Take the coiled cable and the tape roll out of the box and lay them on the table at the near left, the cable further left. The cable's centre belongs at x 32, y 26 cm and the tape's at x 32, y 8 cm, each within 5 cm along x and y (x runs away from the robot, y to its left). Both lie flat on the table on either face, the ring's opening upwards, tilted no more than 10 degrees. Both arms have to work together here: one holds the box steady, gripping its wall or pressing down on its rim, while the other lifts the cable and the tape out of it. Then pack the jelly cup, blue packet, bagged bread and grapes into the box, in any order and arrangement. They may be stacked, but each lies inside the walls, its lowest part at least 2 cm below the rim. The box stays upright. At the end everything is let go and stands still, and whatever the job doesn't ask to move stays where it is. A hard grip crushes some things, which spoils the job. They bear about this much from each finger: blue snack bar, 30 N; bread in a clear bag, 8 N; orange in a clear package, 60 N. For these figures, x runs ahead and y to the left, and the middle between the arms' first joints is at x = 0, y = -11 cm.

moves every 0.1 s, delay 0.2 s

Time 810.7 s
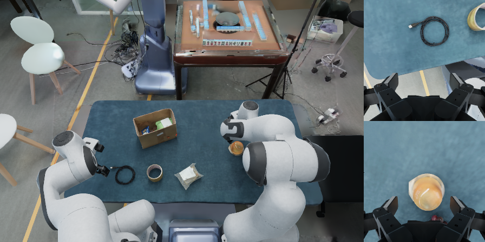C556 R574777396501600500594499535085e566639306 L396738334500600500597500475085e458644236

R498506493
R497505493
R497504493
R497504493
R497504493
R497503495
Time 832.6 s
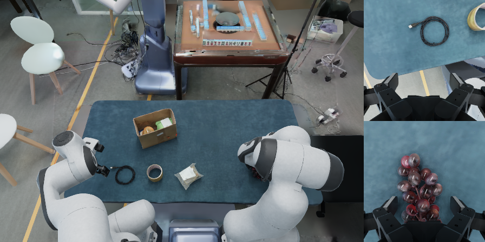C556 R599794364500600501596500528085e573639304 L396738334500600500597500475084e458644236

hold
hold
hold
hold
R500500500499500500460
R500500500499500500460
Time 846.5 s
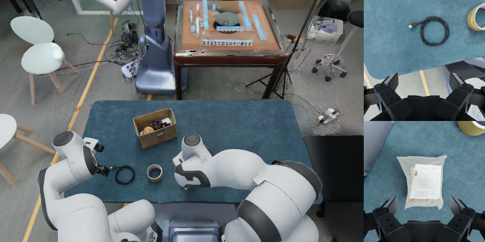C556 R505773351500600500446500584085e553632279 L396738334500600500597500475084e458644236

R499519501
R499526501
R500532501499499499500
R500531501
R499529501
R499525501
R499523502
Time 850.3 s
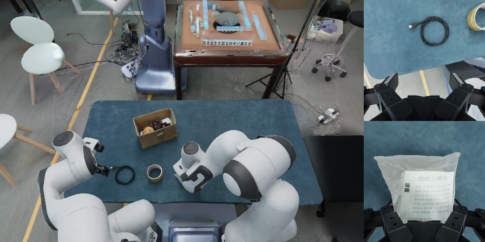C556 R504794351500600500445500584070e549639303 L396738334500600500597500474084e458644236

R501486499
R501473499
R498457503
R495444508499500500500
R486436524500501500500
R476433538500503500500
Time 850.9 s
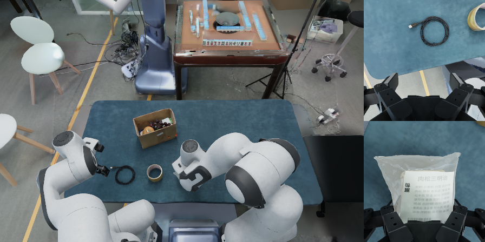C556 R503788352500600501446500584070e550637298 L396738334500600500597500474084e458644236

R466434548499504501500
R459439552497505502500
R455445553496506503500
R453450554495506503500
R450461557494506503500
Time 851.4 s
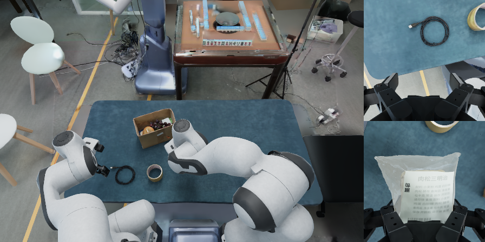C556 R496762368503600505449497586070e552634287 L396738334500600500597500474084e458644236

R448471562494506503500
R445486568494506502500
R443497573494505502500
R439510576494505501500
R436518577494505501500
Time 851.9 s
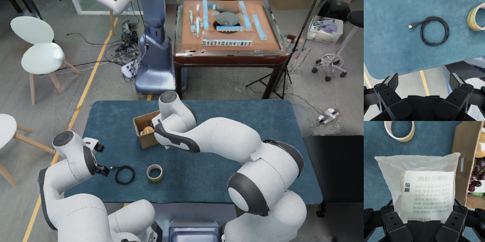C556 R482742389501600505457496590070e549638298 L396738334500600500597500474084e458644236

R439521572495505501500
R444522566495504501500
R456519552496503501500
R466515540496502501500
R477510525497501501500
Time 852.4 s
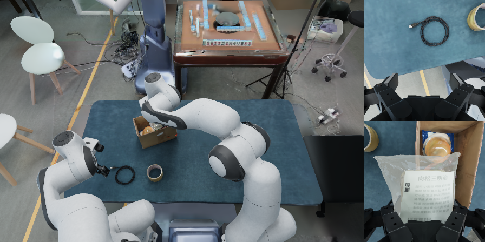C556 R464744413501600503463498593070e540653322 L396738334500600500597500474084e458644236

R486507514
R491505507
R494505503
R495506501
R495508501
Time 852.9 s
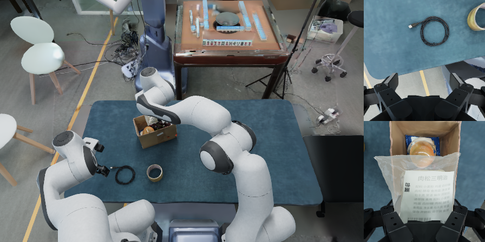C556 R458745421500600502465498594070e535663330 L396738334500600500597500474084e458644236

R495509501
R496507502
R498504502
R499501501
R500498500
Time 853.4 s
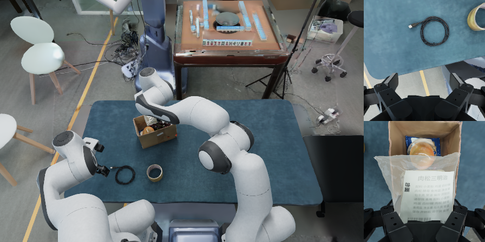C556 R457747422501600501465500594070e534665331 L396738334500600500597500474084e458644236

R501497499
R501497498
R501498498
R501499497
R501499498
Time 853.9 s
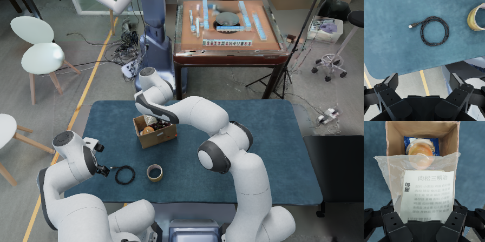C556 R457748422500600500465500594070e533666331 L396738334500600500597500474084e458644236

R501499498
R502499498
R501499498
R502510498
R502521498
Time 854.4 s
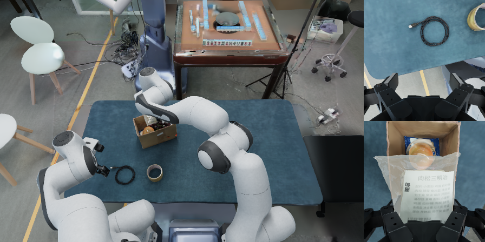C556 R457748422500600500464500593070e533666332 L396738334500600500597500474084e458644236

R502532498
R501541500
R500540502
R499536503
R499529504
R498524504
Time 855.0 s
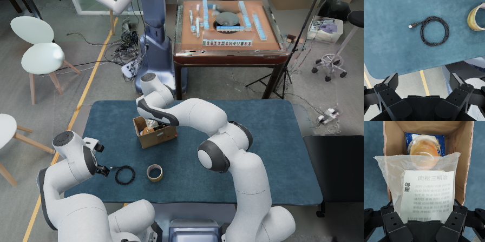C556 R458757421501600499464502593070e533668332 L396738334500600500597500474084e458644236

R498517504
R499512504
R499508504502501501512
R499506505502501501512
R499506505502501501511
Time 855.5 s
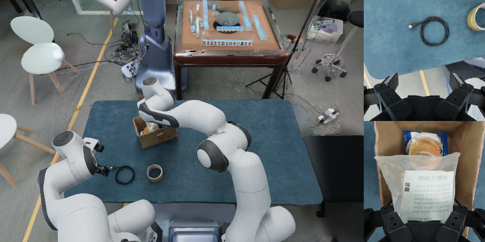C556 R458762421501600498464502593070e533669334 L396738334500600500597500474084e458644236

R499506505
R500506504
R500506502
R500505501
R500502501
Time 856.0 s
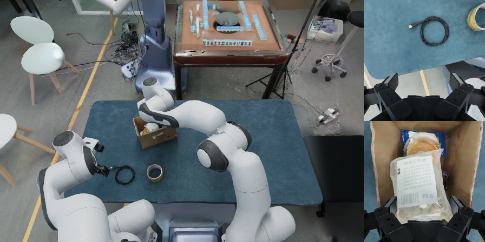C556 R457763421500600500463500593082e533670334 L396738334500600500597500474084e458644236

hold
hold
hold
R499499499
R499499499
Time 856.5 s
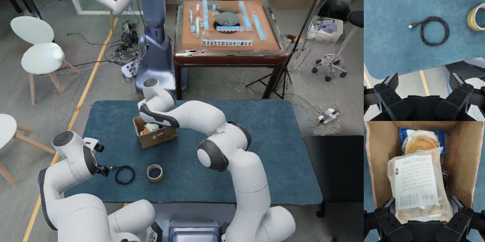C556 R458764422500600500464500593082e533670334 L396738334500600500597500474084e458644236

hold
hold
R500488499
R500478499
R501465500
R502455499
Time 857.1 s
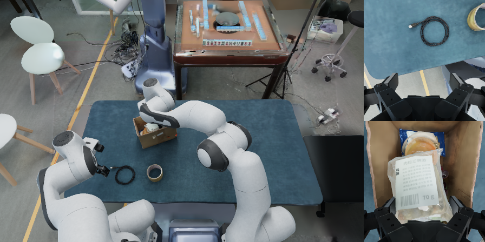C556 R457764422499600500464500593082e533670334 L396738334500600500597500474084e458644236

R507442500
R511434501
R517433502
R521436504
R519449502498498500500
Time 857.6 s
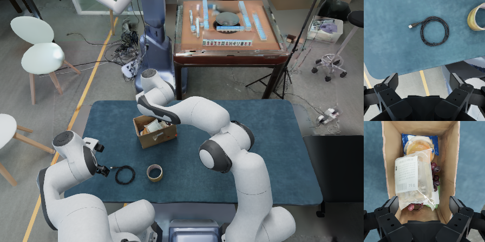C556 R459747423500600502465498594082e535665332 L396738334500600500597500474084e458644236

R515462500497497501500
R507479496496497501500
R501490494496497501500
R497496493495497501500
R496497492496497502500
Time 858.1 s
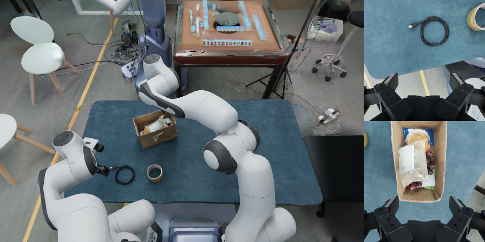C556 R465731426502600504467497594082e537661329 L396738334500600500597500474084e458644236

R496497493496497502500
R496497494496497502500
R497497494496497502500
R497497497497498501500
R498498499
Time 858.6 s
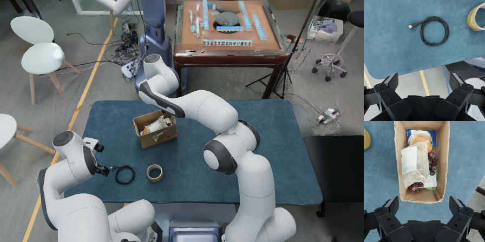C556 R465731425501600502465499594082e537661329 L396738334500600500597500474084e458644236

hold
R498502502
R498503502
R499503501
hold
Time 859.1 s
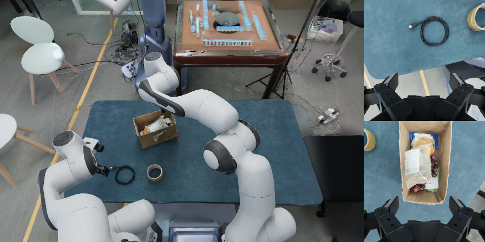C556 R465730424500600500464500593082e537661329 L396738334500600500597500474084e458644236

hold
R501498500
R501498500
hold
hold
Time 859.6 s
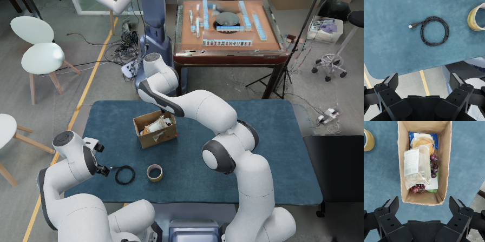C556 R464730425500600500464500593082e537662330 L396738334500600500597500474084e458644236

hold
hold
hold
hold
hold
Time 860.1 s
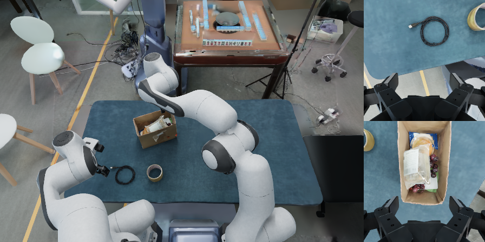C556 R464730425500600500464500593082e537662330 L396738334500600500597500474084e458644236

hold
hold
hold
hold
hold
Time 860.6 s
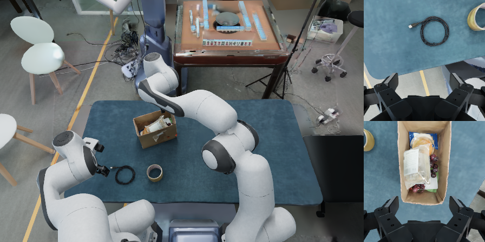C556 R464730425500600500464500593082e537662330 L396738334500600500597500474084e458644236

hold
hold
hold
hold
hold
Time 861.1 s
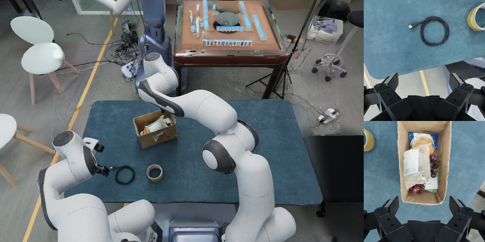C556 R464730425500600500464500593082e537662330 L396738334500600500597500474084e458644236

done
